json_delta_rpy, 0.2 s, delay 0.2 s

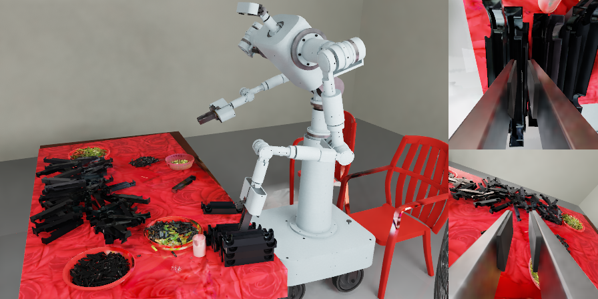R 283 -418 336, 94 0 -35, 10 -95 29, 18. L 370 387 139, 26 -3 -97, -13 -99 0, 12. Camera 927 1671 964, -33 -88 -34, -94 35 0

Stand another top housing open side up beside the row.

{"right": {"grip": 0.19}, "left": {"position": {"x": 0.5, "y": -0.5, "z": -8.8}, "grip": 0.13}}
